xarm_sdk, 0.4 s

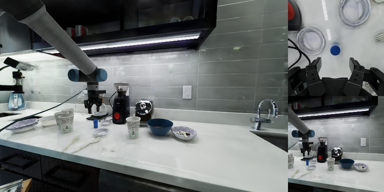R 367 500 127, 0 0 -100, -82 -57 0, 58. Camera 307 -313 310, 52 85 -10, 85 -52 0
arm.set_servo_cartesian([366.7, 499.7, 127.1, 179.8, 0.0, -55.2])
arm.set_gripper_position(580)

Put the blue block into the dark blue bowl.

arm.set_servo_cartesian([361.4, 505.6, 122.8, 179.7, 0.2, -55.1])
